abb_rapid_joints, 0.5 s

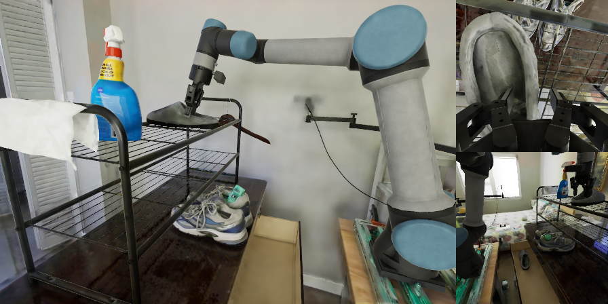R joints -195 -70 66 -96 -77 152, 705 4 370, 22 17 -96, -25 96 11, 49. Camera 308 691 447, 33 -91 -26, -94 -35 5
MoveAbsJ [-195.2,-69.8,66.1,-96.4,-77.2,152.0], vmax, fine, tool0;
g_MoveTo 49.1;

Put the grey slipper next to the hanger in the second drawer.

g_MoveTo 8.4;
